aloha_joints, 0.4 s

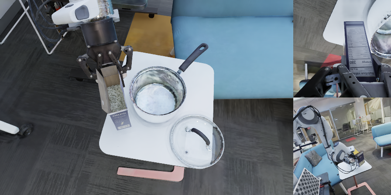R joints 27 41 -5 -132 -5 209 8, 572 242 163, 53 22 -82, -36 93 1, 44. Camera 817 361 591, -45 -5 -89, -11 99 0
[0.476, 0.722, -0.090, -2.312, -0.093, 3.643, 0.143, 0.51]

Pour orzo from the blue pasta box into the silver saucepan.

[0.484, 0.712, -0.100, -2.316, -0.089, 3.624, 0.138, 0.03]
